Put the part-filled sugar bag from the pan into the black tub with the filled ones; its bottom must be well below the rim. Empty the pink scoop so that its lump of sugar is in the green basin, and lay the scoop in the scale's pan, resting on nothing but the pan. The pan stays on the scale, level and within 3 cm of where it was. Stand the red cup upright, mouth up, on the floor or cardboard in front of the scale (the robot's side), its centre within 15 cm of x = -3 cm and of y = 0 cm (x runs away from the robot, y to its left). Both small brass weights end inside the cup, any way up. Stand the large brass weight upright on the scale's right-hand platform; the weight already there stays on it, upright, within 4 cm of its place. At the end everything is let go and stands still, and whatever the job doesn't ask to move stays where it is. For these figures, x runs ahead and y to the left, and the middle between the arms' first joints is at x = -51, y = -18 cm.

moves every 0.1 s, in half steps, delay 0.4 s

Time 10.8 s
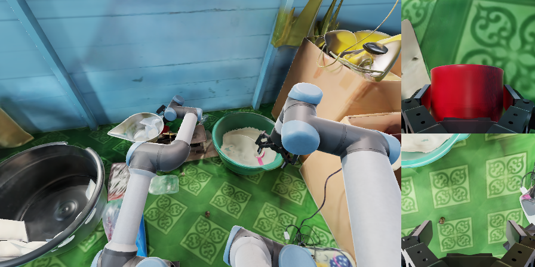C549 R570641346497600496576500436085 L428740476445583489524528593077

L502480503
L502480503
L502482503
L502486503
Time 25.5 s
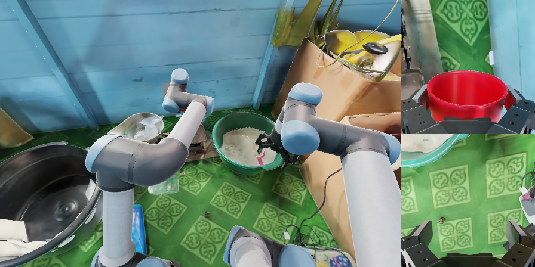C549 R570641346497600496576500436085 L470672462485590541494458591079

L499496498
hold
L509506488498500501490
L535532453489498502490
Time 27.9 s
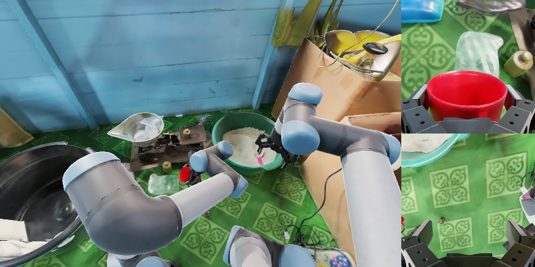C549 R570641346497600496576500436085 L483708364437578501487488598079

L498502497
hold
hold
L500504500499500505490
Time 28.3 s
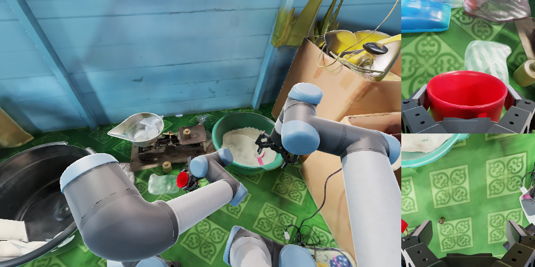C549 R570641346497600496576500436085 L481709359434575500487488598079

L500510500494500518490
L498520501489500537490
L500528504484502559490
L504534507482506579490
L510534513480510591490
L519534519482516597490
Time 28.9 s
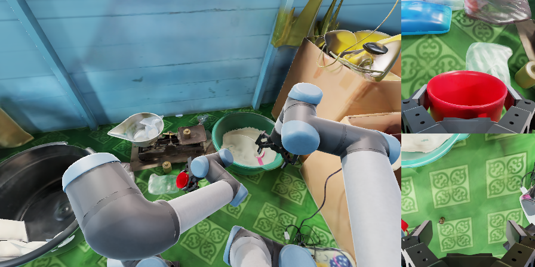C549 R570641346497600496576500436085 L481710358431573499488489599079

L526532524484520594490
L530528526487522583490
L528522523489520563490
L522516517493514542490
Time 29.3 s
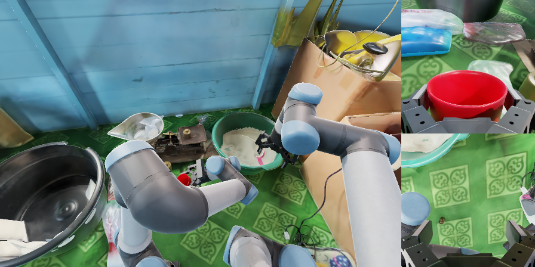C549 R570641346497600496576500436085 L480714358413550496492493599079

L514510512496508524490
L509506506497504511490
L505504504
L502502503
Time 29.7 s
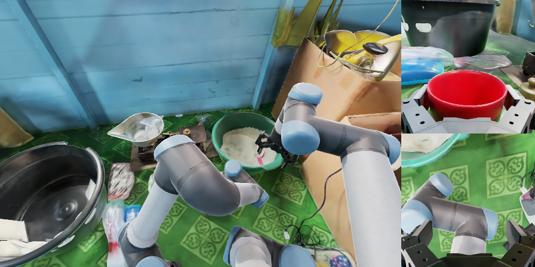C549 R570641346497600496576500436085 L483717361401516501501498600079

hold
hold
hold
hold
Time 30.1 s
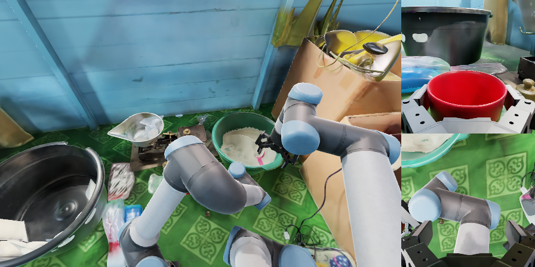C549 R570641346497600496576500436085 L485718362400509504504500600079

hold
L500512500
L500524500
L500534500
L500542500
L497546499
L497548499
L497544499
L497540499
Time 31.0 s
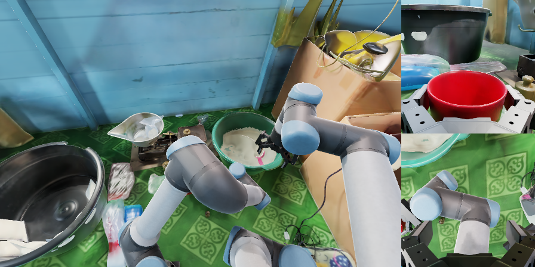C549 R570641346497600496576500436085 L485720362400509504504500600079

L497534499
L497528499
L499520498
L499512498
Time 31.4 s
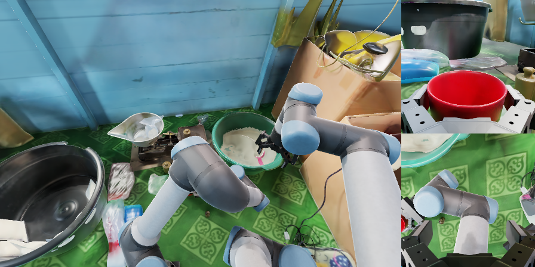C549 R570641346497600496576500436085 L485725362401509504504500600079

L499508498500500500514
L499506498500500500506
L499504498500500500506
L499502498500500500506
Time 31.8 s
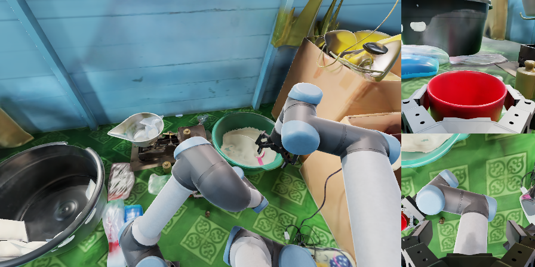C549 R570641346497600496576500436085 L485729362400509504504500600079

L499500498500500500505
hold
L500490500
L500478500
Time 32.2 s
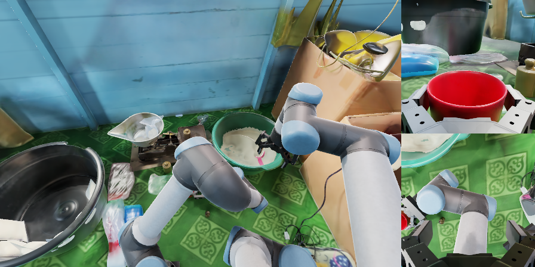C549 R570641346497600496576500436085 L485730362401509504504500600082

L500468500
L500460500
L500456500
L501452502
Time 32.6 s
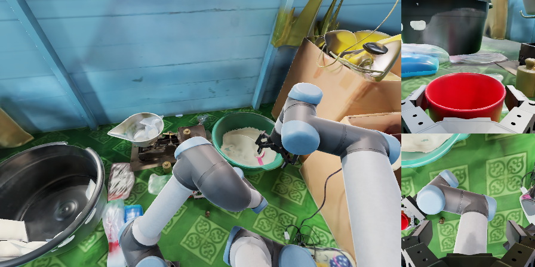C549 R570641346497600496576500436085 L485730362400509504504500600085

L501452502
L501450502
L501462502
L501472502
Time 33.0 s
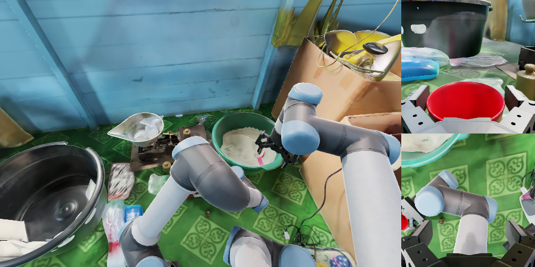C549 R570641346497600496576500436085 L485726362400509504504500600085

L501482502
L503488501
L503492501
L503494501
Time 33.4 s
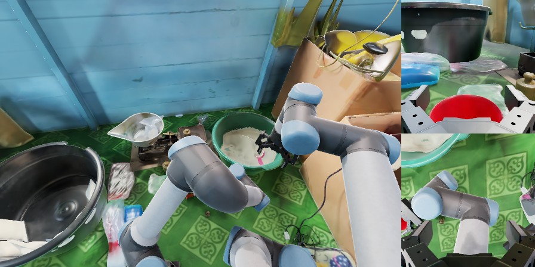C549 R570641346497600496576500436085 L484721362400509504504500600085

L501496502
hold
hold
hold
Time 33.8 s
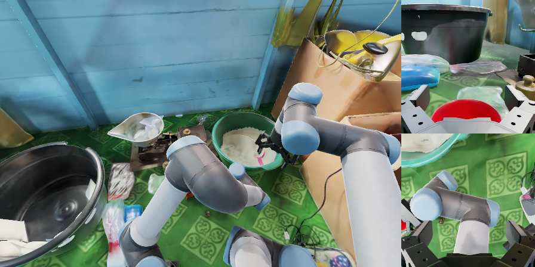C549 R570641346497600496576500436085 L484720362400509504504500600085

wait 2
L497502499
L491502496501496490500
L480502494504492479500
L469502491504488465500
L459500487507486449500
L455500487508484437500
